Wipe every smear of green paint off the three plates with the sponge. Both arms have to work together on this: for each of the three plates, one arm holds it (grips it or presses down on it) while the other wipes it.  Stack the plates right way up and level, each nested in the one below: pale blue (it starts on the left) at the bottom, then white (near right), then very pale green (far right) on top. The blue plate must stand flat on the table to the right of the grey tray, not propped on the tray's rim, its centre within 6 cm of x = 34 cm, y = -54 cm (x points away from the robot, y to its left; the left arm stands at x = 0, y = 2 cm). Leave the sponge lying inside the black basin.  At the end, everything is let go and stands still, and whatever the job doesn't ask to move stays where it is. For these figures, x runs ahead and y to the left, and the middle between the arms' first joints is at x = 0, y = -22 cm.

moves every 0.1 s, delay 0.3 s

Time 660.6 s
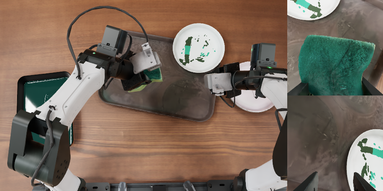C572 R551711334438572531489452587040 L500700333557581517532498405045

R496497515505498497500
R498497512504499497500
R499496511503499497500
R500496511503499497500
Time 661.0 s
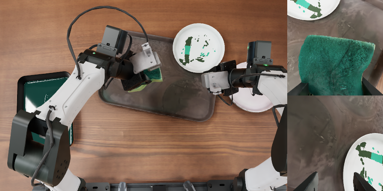C572 R549712335438572530485451586040 L500700333557581517532498405045

R500496511503499497500
R499497510503499497500
R499498507502500498500
R500499504
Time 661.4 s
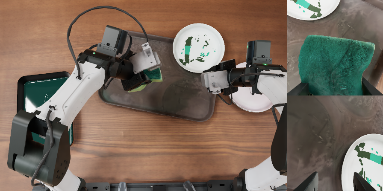C572 R549711336438572531485450585040 L500700333557581517532498405045

R501499503
R501499503
R500499502
hold
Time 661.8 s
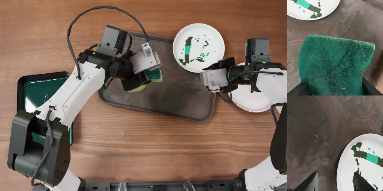C572 R548711338439573531483449584040 L500700333557581517532498405045

hold
hold
R500510506500501501500
R500520511501503501500
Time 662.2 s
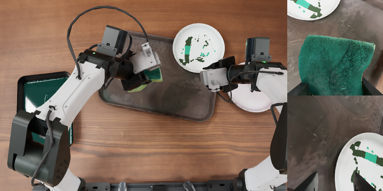C572 R549711338439573532483449584040 L500700333557581517532498405045

R499528512499503501500
R499531508497503502500
R499531506496502501495
R499529505496501501495
R499522505497501501488
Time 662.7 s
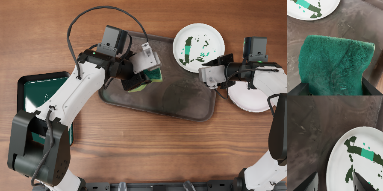C572 R549716344440571537485444582040 L500700333557581517532498405045

R500516507498501500491
R500507505
R500506501
R501505496498500500492
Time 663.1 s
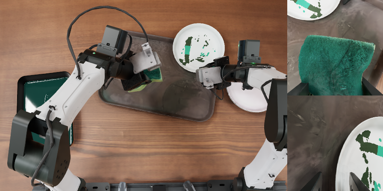C572 R548725347439571535486447583029 L500700333557581517532498405045

R501503495498500500492
R501502495499500500477
R501501495499500500480
R501501495
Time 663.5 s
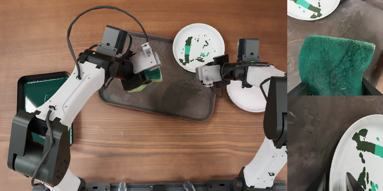C572 R548725348439571536487446583022 L500700333557581517532498405045

R502502494
R502503494
R502503494
R501492497
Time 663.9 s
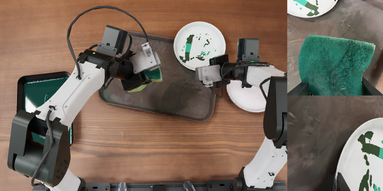C572 R548725349439570536486445583003 L500700333557581517532498405045

R500482501
R498466501498500500497
R497453501
R489459491502496500498
R482468484504492501498
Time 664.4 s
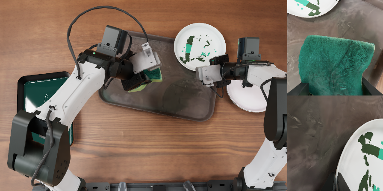C572 R548723347439572532486450585003 L500700333557581517532498405045

R478481475501489501498
R477491467499488502498
R476496461498487502498
R475497460498487503498
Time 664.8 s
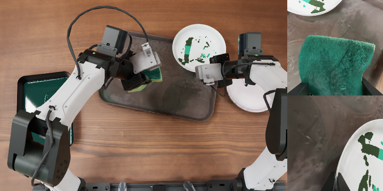C572 R545715342438574527484455588003 L500700333557581517532498405045

R476498462498487503498
R478500466499488504498
R481500471499490504498
R486504479500492504498
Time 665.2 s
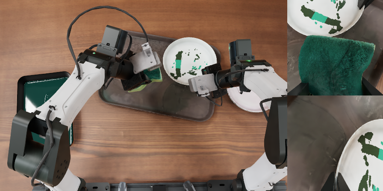C572 R539716330437576514474462589003 L500700333557581517532498405045

R489505486502494505498
R491507490502495505498
R492506491501496504498
R492507493501496504498
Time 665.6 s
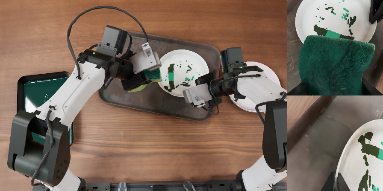C572 R535719322436577507468465588003 L500700333557581517532498405045

R493509493500497504498
R494510493500497504498
R494510492499497504498
R494510493499497504498
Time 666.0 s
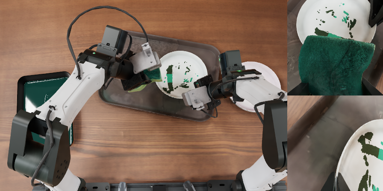C572 R534721322435576507467463587003 L500700333557581517532498405045

R494509493499497503498
R495507491499497503498
R496507490498497502498
R496506490498497502498
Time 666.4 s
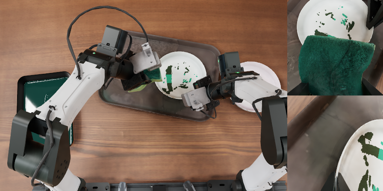C572 R534723322435575508467462586003 L500700333557581517532498405045

R497506490498498502498
R497506490497498502498
R497505491497498502498
R498505493497499501498
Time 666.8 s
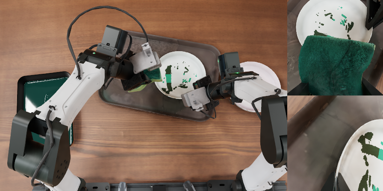C572 R533724322434575508466461586003 L500700333557581517532498405045

R499504494
R500503495
R500503496
R500503496
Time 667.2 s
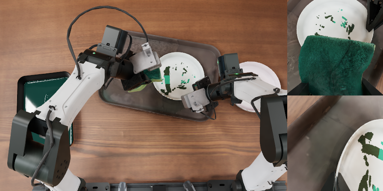C572 R533724321432573507466460585003 L500700333557581517532498405045

R500503496
R500503497
R501503497
R501503497
R501503497
R501502497
R501502497
R501502498
R501502498
R501502498
R501502498
R501502498
R501502499
hold
hold
R501502499
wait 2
L512505504500500501490
L523510508501500502490
L533516512501499503490
L538521510499498505490
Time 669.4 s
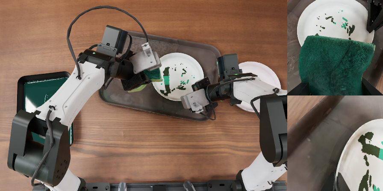C572 R532724321432573507466460585003 L500700333556581518532498405045

L538522511499497505490
L525515509499497504490
L525514510500496504490
L529515513500496504490
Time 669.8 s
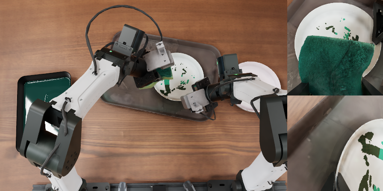C572 R532724321432573507466460585003 L511704337554582519531501405045

L537519513500497505490
L528518508500497504490
L522523507500497504490
L522528510500497504490
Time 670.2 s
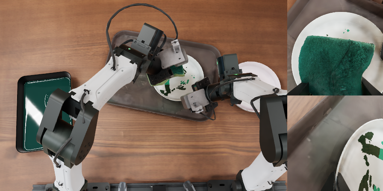C572 R532724321432573507466460585003 L520708341551584521532504405045

L519525508500497504490
L509534501499498503490
L501537499
L497537498
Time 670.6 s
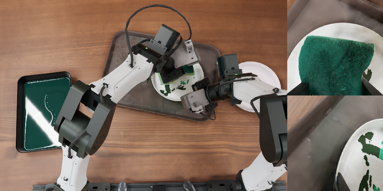C572 R532724321432573507466460585003 L529715344548585522533505406045

L492543491496499504490
L496535502495499504490
L500524514496499504490
L492514518498499502490
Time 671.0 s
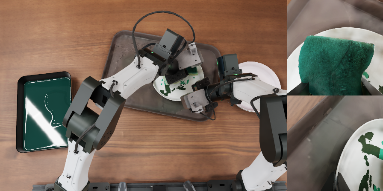C572 R532724321432573507466460585003 L532721346549584525534508406045

L479513516
L474513500
L475513487499500503490
L490514477499499505490
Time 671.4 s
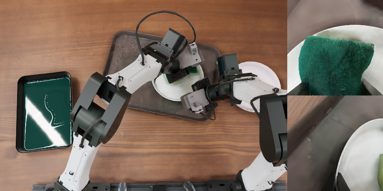C572 R532724321432573507466461585003 L532725349548585523534506406045

L504514473497499506490
L515514471497499505490
L524513465497500504490
L511514459496501503490
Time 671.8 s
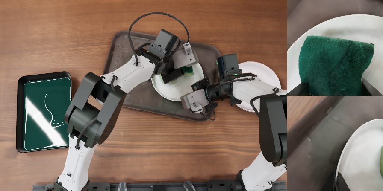C572 R532724321432573507466461585003 L529725349549584524535507406045

L494515456494500502490
L479514474494499502490
L475514492494499503490
L487513509495500503490
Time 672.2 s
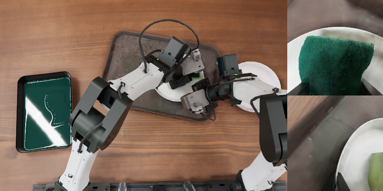C572 R532725321433574506465461585003 L534725343548584527534510407045

L494512521496500503490
L498512530498501502490
L499512531
L485512516498502502490
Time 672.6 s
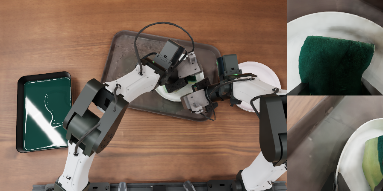C572 R532725321433574506465461585003 L531725342547585524536507407045

L472512504
L478512491
L485513480500499504490
L500513474498499505490
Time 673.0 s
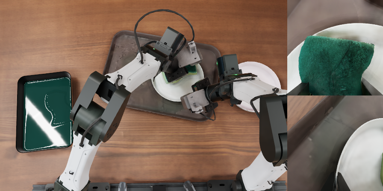C572 R532725321433574506465461585003 L532725349548585521534505406045

L512514471497499505490
L516513465497499504490
L517513457496500503490
L498514458494500503490
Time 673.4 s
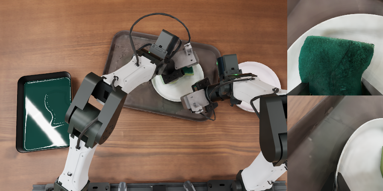C572 R532725321433574506465461585003 L530725349548584525534508406045

L480514466494499502490
L477514489494499502490
L484513506494500503490
L490509513496500503490
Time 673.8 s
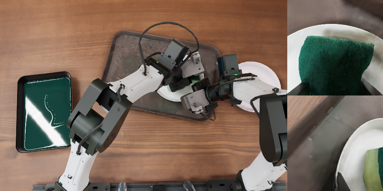C572 R532725321433574506465461585003 L534725341548584526534510407045

L497504514
L500493504
L501481500
L493463497499502499490
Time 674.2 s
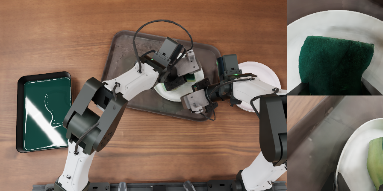C572 R532725321433574506466461585003 L530725343546585524536507407045

L485446495501502496490
L474431494503502492490
L468422493504502489490
L463431484502502489490
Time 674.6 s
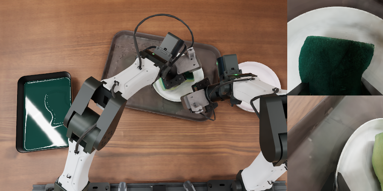C572 R532725321432573506466461586003 L528722341542589519536503407045

L462445478499503491490
L470461478497504493490
L478470481498505493490
L490482485499505495490
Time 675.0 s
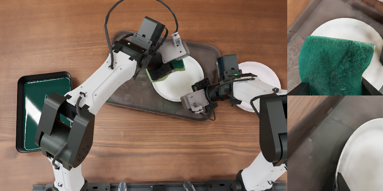C572 R532725321432573506466461586003 L516699341549584523539503408045

L497490488500505496490
L501496489500504497490
L500497490499503498490
L500497490499503498490
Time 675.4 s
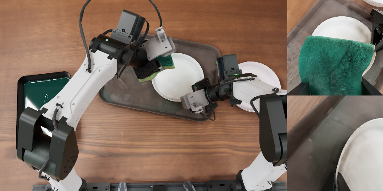C572 R532725321432573506466461586003 L509690339553582522538500408045

L500497491500503498490
L499497492
L499498495
L500499498
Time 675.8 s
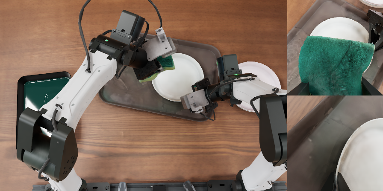C572 R532725321432573506466461586003 L509690338555581520537499407045

hold
hold
hold
hold
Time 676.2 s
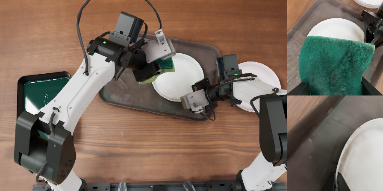C572 R532725321432573506466461586003 L509689336556580520535498406044

R499489503 L487500498
R497479506 L474500496
R497468508 L463499495
R497461513505500500498 L460498494
R496454518508500500498 L461498492501501500490
R496460523512499501498 L476499494
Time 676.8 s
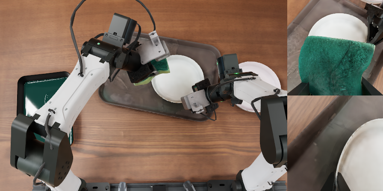C572 R532723318432574502466466587003 L504689335556581520536497407044

R502457527515502501498 L476500494501501500490
R508450528517504502498 L471502493500500500490
R514443529519507502498 L462503491500498500490
R510448534521504503498 L473501495
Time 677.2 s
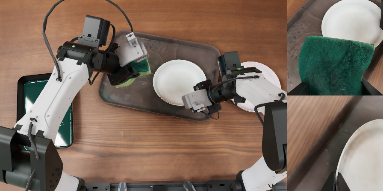C572 R533718314435575496467476591003 L491688334555581521538498408044

R514455533522506504498 L474502494501497500490
R519463530521508504498 L470503493500495500490
R527465526521511503498 L462505492499492500490
R518469523520506503498 L473503495499495500490
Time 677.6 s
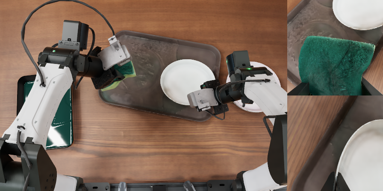C572 R538713313437578499474480594003 L480689332554581524542498409044

R519471522519506502498 L474504495499493500490
R523472522520508502498 L470506494499491500490
R530472521520510501498 L463507493499487501490
R535472521520512500498 L460507494500484501490
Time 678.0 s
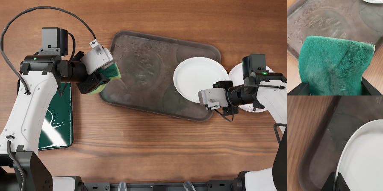C572 R546711314438578509487479597003 L468690330551581528550498413044

R539474521520513499498 L460508495500482502490
R532475522520510498498 L467507496499485502490
R534478520518511498498 L468508497497483502490
R539480518517513497498 L466510497497480502490
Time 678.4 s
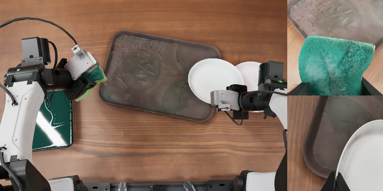C572 R556711312440578520503478597003 L456691327547581535562499421044

R536480518516511497498 L470510498497482502490
R537482518516512495498 L469510497496480502490
R541485518516513494498 L467511497496477502490
R535484517515510494498 L473510497496481502490
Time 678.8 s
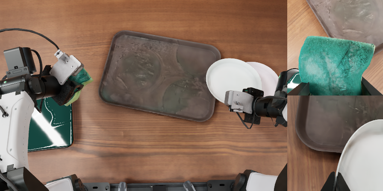C572 R567712312445578531520475595003 L446693325539581543574500433044

R530483518514507494498 L472510496496479502490
R528482519515506493498 L468511496497477502490
R524481520515503493498 L463512495496472502490
R517479520515500493498 L462513494496471502490
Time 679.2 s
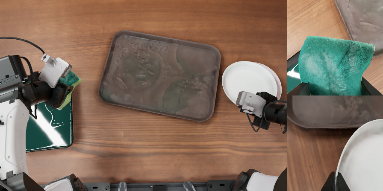C572 R576714311451578540534475590003 L438695324530582548585501447044

R512477522516497494498 L463514494495470502490
R511476522516497494498 L465513494495472502490
R511476523516497494498 L472511496496477502490
R511476523516496494498 L475509496497480502490
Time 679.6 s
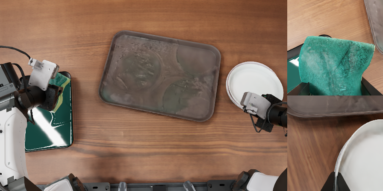C572 R579715310455578542540476588003 L428698323516583554595502468044

R509477519514496495498 L477508496497482501490
R507478517512497496498 L478507496497483501490
R505482514510497496498 L481507497497485501490
R503489509506498498498 L484507497497487502490
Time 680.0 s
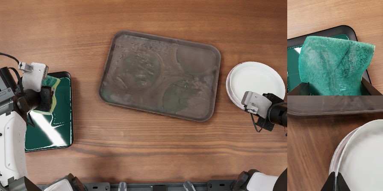C572 R581714312456578545540471587003 L421700322504584554599503487044

R501496504 L484507497498488502490
R501499502 L484507497498488502490
L484507497498488501490
L486506498498490501490
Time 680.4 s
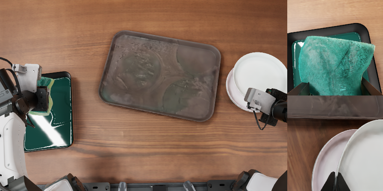C572 R582710316457574551536462585003 L417701321498585553600504498044

L489505498498492501490
L492505499497494501490
L493505499497494501490
L493505499498495501490
